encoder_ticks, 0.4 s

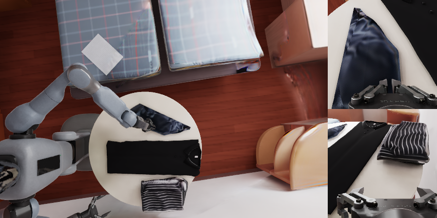R joints -118 71 69 136 25 -29 -30, 296 -322 124, 77 23 -59, 28 -96 -1, 103. L joints -35 -50 97 -90 -116 21 -21, 599 145 28, 45 -21 -86, -42 -91 0, 11. Camera 687 196 1389, -1 6 -100, 100 -3 -2
707,2854,2833,3596,2338,1713,1703,103,1655,1474,3153,1024,733,2284,1808,11

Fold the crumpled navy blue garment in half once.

707,2854,2833,3596,2338,1713,1703,103,1636,1488,3152,1001,724,2299,1800,45
